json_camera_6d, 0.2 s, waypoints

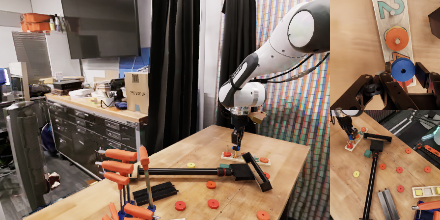R 346 176 928, 3 97 25, -56 22 -80, 36. Camera 475, -2 -97 -25
{"arm": {"position": [0.346, 0.176, 0.928], "rotation": [0.828, 0.114, -0.548, -0.559, 0.221, -0.799], "gripper": 0.036}}

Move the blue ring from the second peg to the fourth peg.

{"arm": {"position": [0.345, 0.179, 0.928], "rotation": [0.829, 0.115, -0.547, -0.558, 0.220, -0.800], "gripper": 0.000}}
